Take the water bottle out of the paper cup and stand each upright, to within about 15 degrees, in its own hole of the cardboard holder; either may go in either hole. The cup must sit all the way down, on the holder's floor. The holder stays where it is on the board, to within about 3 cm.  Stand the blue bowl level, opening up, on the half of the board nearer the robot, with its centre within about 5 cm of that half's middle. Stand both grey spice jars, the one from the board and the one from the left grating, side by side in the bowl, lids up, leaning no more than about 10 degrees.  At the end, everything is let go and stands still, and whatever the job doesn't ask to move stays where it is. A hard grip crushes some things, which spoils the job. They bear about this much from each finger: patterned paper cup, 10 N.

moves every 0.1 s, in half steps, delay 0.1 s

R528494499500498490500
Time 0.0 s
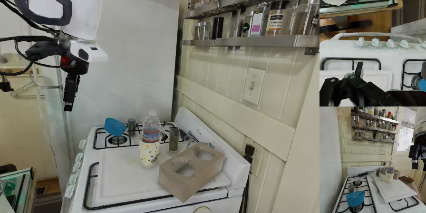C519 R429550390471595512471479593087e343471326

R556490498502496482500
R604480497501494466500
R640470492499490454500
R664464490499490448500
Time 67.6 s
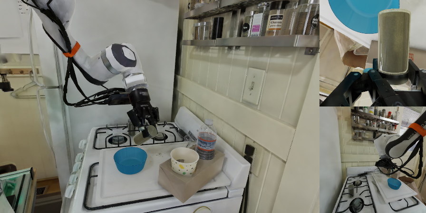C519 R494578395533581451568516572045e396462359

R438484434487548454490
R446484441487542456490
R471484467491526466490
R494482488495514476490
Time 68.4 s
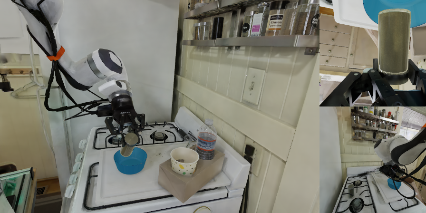C519 R481578381531568433589505546045e392461357

R514486512500498490490
R510492510500498494490
R506496506
R504498502
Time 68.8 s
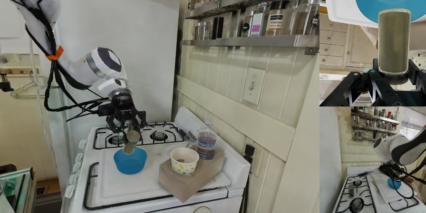C519 R482576382535566434588500547045e391461356

R504500500
hold
hold
hold
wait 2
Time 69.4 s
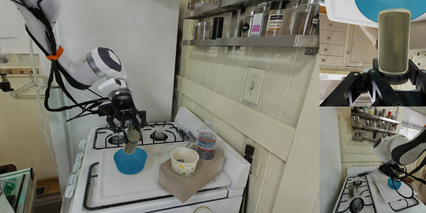C519 R483576382535566434588500547045e391461357

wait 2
R500506502490506496490
R498510500480514491490
R498516504472520487490
R500524508468522485490
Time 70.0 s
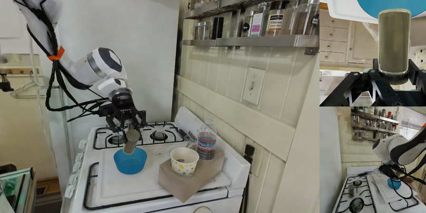C519 R482575381534562429590500544045e393462359

R502530512466524485490
R504530512466524483490
R504538514470518485490
R502544514472510489490
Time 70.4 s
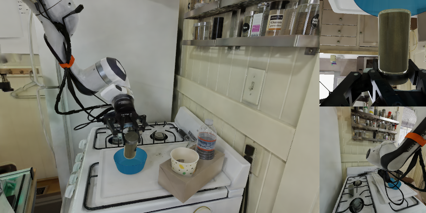C519 R481577380530547417594499534045e400466370

R500550514474506491490
R500550512474502491490
R502546510480502493490
R502542508486500496490
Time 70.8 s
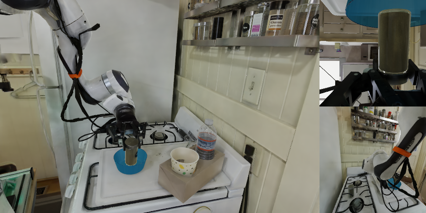C519 R481582381529534411595499531045e406472381

R502536504492500498490
R502532502494500498490
R500522502
R498516502
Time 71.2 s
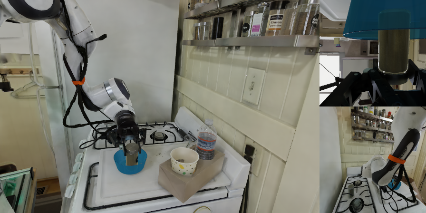C519 R482587382530529409595499531045e409476386

R498510502
R498508502
R498508500
R498506500
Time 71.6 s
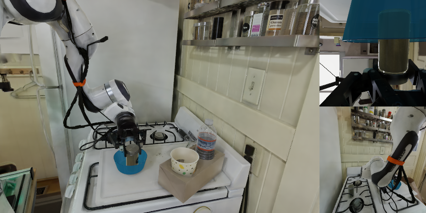C519 R482588382530528409595498531045e410477387

R500504498
R500502498
R502502496
R502502496
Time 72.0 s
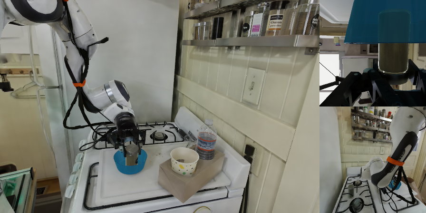C519 R481588382530528409595499531045e410478387

R502502496
hold
hold
hold
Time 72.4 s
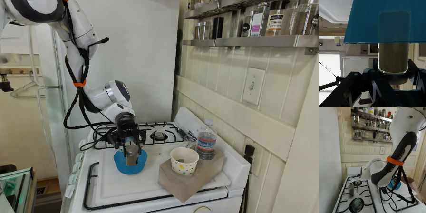C519 R482588382530528409595499531045e411478387

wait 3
R498502500500500502520
R498502500500500502520
R498502500500500502520
R498502500500500502514
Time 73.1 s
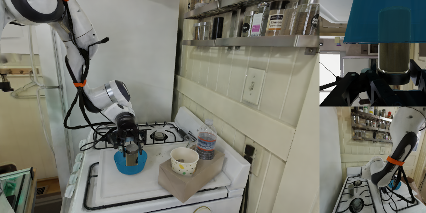C519 R482588382530528409595499530055e411478387

R498502502500500502505
hold
hold
hold
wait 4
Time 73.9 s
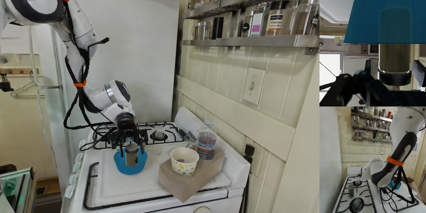C519 R482589382530528409595499531065e411478387

R494480514
R491456526
R487434544
R480416557502500500500
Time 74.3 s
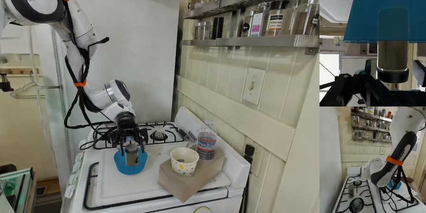C519 R482587384530528409595500531065e410477387

R476420577505478520500
R474430589507458538500
R473442597509442552500
R477454599511432556500
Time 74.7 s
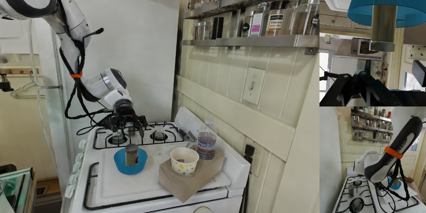C519 R480579397537534414590509543065e405474384

R481460595512426558500
R482464593512424558500
R482468591512422558500
R482470591512422558500
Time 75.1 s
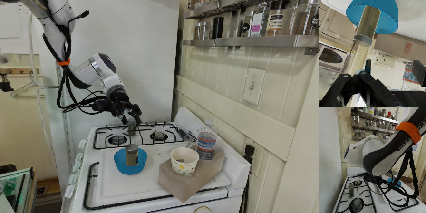C519 R478574415552553433563530572065e397467376

R480478591512424558500
R476486589512428560500
R472496593512428562500
R473504599512428562500
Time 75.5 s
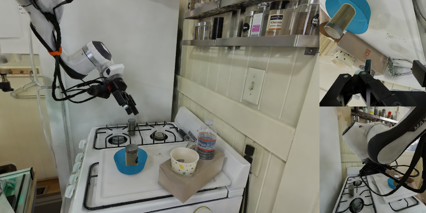C519 R476571432555572458519538591065e392463367

R473514605512428562500
R477520611510430560500
R481524617510430560500
R485532624512430560500
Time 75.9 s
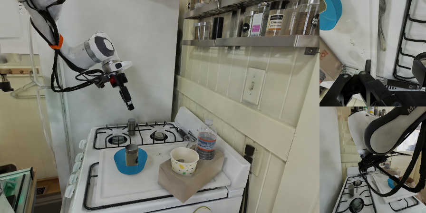C519 R471573447540590481472532591065e392463366

R489542628512430562500
R492548632512430562500
R494554636509440552500
R494560640507452544500
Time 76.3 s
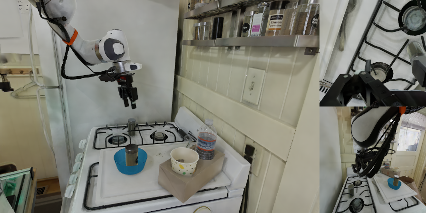C519 R468577464515599497434513574065e399466373

R491560626503470530500
R489558614501486520500
R494540576498496512500
R495522544496500508500
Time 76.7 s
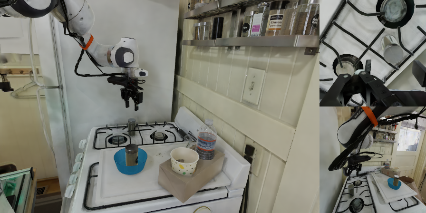C519 R467585481503600501421501561065e408474384

R497506520496502506500
R498496506496502504500
R496494502
R494498500
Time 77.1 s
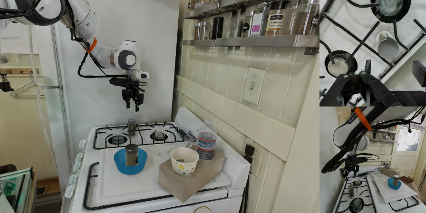C519 R467587485501600501421500561065e410478387

R494500500
R496504500
R498504500
R500504500
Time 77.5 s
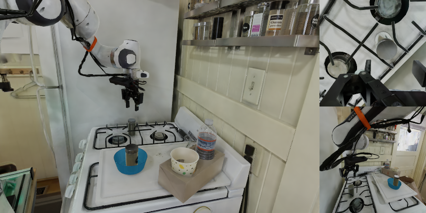C519 R466587485500600500421500561065e410478388

hold
hold
hold
hold
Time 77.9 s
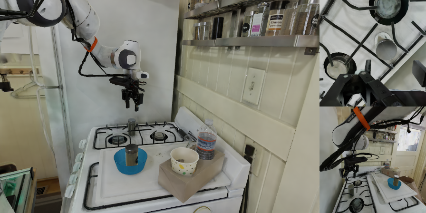C519 R466587486500600500421500561065e411478388

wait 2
R498524498
R498548498
R496570496
R498582498502502498500
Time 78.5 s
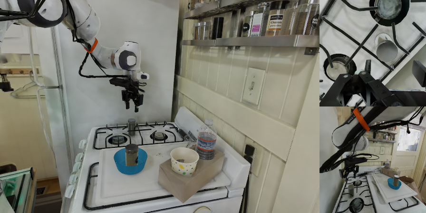C519 R466590485499600499421500561065e411479389

R498578500
R500568498
R500556498
R502550498504502496500
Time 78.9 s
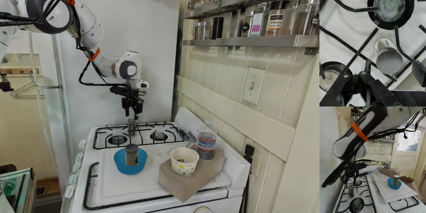C519 R465600485498600498421499562065e413483392

R502534498504502496500
R502520498504502494500
R502510498504500494500
R502504498504500494500
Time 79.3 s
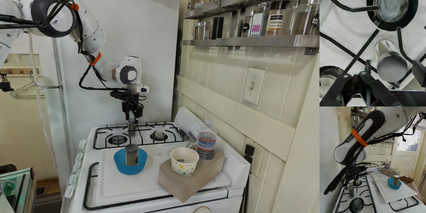C519 R466605485498600499422499562065e415484393

R500502496504500494500
R502502496
R500502494
R500500492
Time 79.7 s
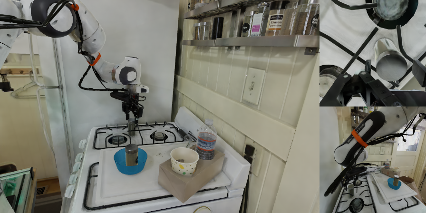C519 R466606486499600500422499562065e415484393

R500496492
R500492494
R500492496
R500494498
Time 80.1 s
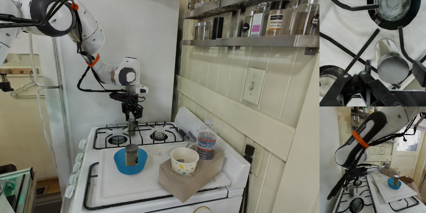C519 R466606485500600501422500562065e414484393

hold
hold
hold
hold
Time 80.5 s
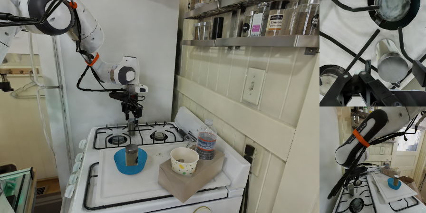C519 R466605485501600501422500562065e414483392

hold
R500502502498500502460
R500502502498500502460
R500502502498500502460
R500502502498500502460
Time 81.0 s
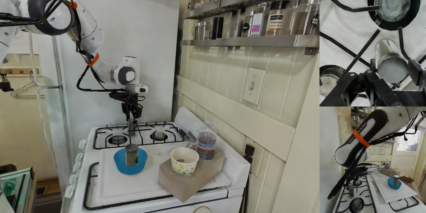C519 R466605485501600501422500562048e414483392

R500502502498500502460
R500502502498500502460
R500502502498500502460
hold
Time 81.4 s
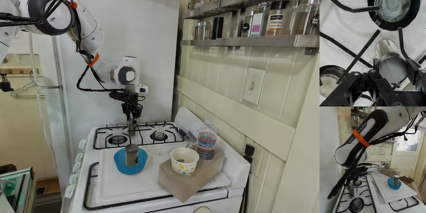C519 R466605485500600500422500562044e414483392

R502502504
R502502504
R502502504
R500480504
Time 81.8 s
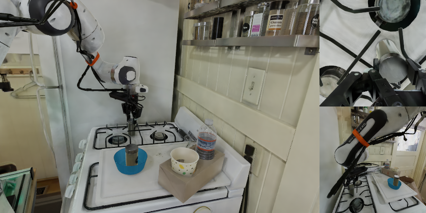C519 R466605485500600499422500562044e414483393

R500458502
R500424502
R498392500
R496358492
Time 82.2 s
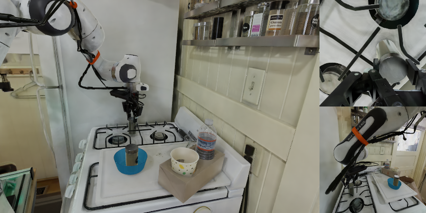C519 R466602485500600499422501562044e413483392

R494336484
R495348446504482502490
R494368410504466502490
R494412364504448504490
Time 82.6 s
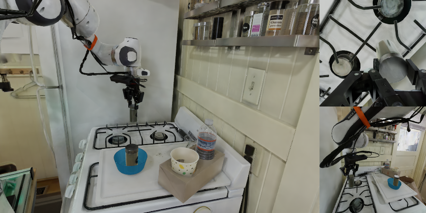C519 R468582484501600498420502560044e410477386

R493450328504438504490
R489476306504432504490
R485486300504428504490
R483486304508428502490
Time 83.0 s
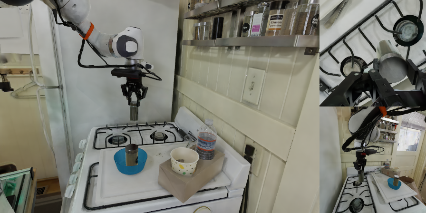C519 R472574463499600496406501534044e404468374

R483484310510428500490
R487484312512428498490
R489484314512428498490
R491488328512436498490
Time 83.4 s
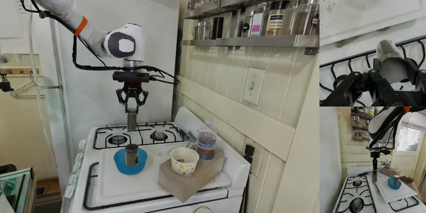C519 R473573435498600495400498499044e395462361

R494492346514442498490
R497498372514462496490
R499504392514476496490
R504508410512488496490
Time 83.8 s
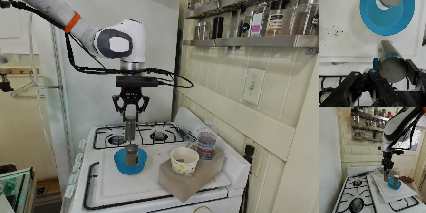C519 R475572412497600495403496475044e387460351

R508510420512492494490
R505506448512494494490
R499502470510494494490
R494496488510494494490
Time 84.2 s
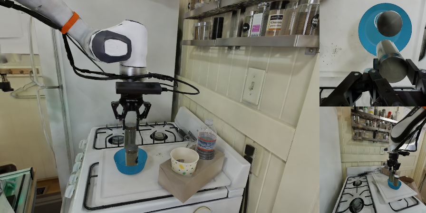C519 R477574401496600496404495472044e384460348

R492494498510494492490
R494494498510496492490
R494494498510496492490
R492494498508496496490
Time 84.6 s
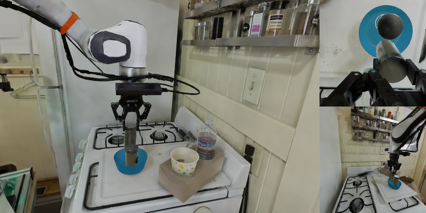C519 R477574400498600497404497471044e383460347

R492496498506498498490
R494496500
hold
R500502504
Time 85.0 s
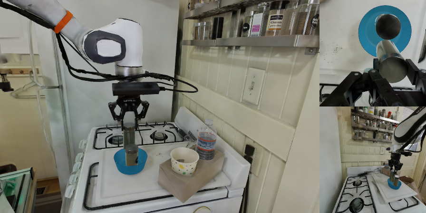C519 R476573399500600500405500470044e380459345

R502504504
R502504504
R504504504
R504504504
R504504504
R504502504
R504502504
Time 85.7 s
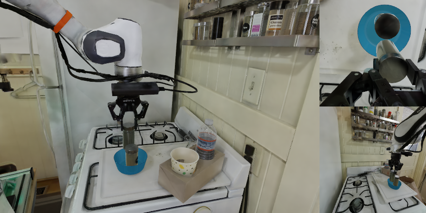C519 R476574399500600501405500470044e380459345

R504500504
R504498504
R504496504
R504496502
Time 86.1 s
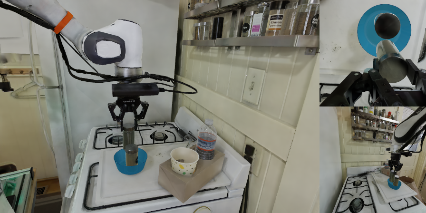C519 R476574400499600500405500470044e380459345

hold
hold
hold
hold
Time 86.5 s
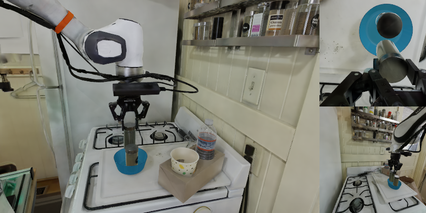C519 R477574400500600501405500470044e381459346

hold
R498514496
R500528494
R500540494
R502548494
R502552492
R500552492
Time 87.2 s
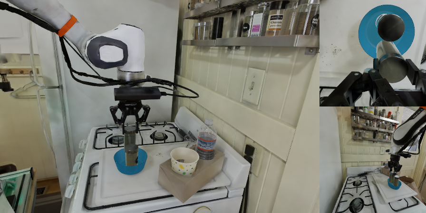C519 R477578399498600500404499470044e384460347

R498546492
R496540492
R496534492
R496532492
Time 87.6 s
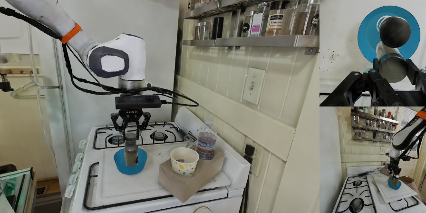C519 R478584399498600499404498471044e387460349

R496522492
R496516492
R496508494
R494506494
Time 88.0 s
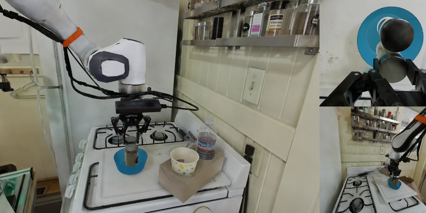C519 R478587398498600499404498471044e389460350

R494504496
R494504496
R494504496
R492504496
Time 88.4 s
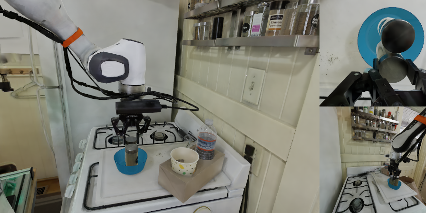C519 R478587398499600500404499471044e389460350

R492502496
R492502498
R494500498
R494500498
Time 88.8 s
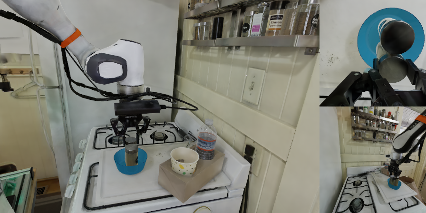C519 R478588398500600501405500470044e388460350

R494500498
R496500500
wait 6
R498500500498500502521
R498500498498500502521
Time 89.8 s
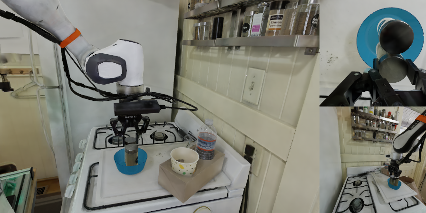C519 R477588398500600501405500470044e388460349

R498500498498500502521
R502498500500500500515
R508496500500502498506
R510496498
